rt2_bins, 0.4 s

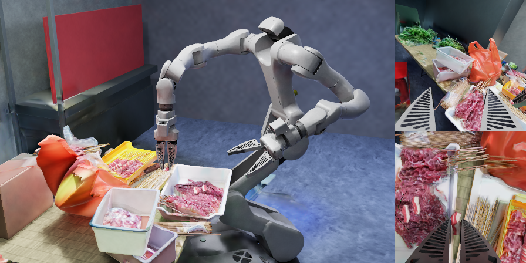R 532 111 123, 6 14 -99, 90 -44 0, 23. L 354 434 248, 93 -1 -37, 11 -95 30, 116. Camera 970 1686 874, -32 -88 -34, -94 34 0

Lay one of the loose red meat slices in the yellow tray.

0 164 104 134 139 121 109 209 128 128 128 128 128 128 8
